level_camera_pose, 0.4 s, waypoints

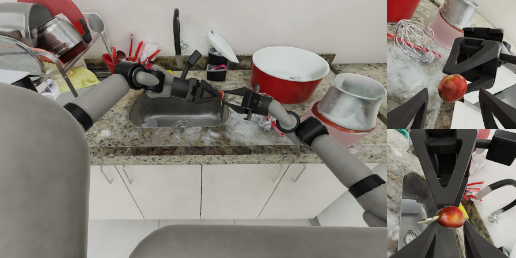R 89 353 477, -89 6 44, 25 -76 60, 28. L 60 347 474, 95 30 2, 19 -55 -81, 55. Base. Camera 532, -1 72 70, 100 2 0
R522588369411506544525424560028 L515587369595530502519445419055 B500500500

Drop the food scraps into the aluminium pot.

R540582377414511550530432567022 L504587371594534504524446419056
